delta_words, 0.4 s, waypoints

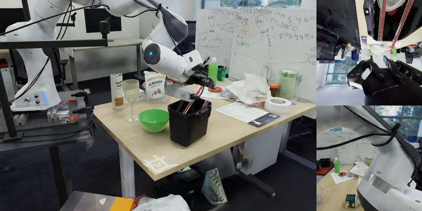R 204 311 966, 66 50 57, -67 3 75, 45. Camera 561, 0 39 92, 100 0 0

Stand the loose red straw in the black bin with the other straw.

R left 8 down 5 away 1 ccw 1 tipleft 2 open 1
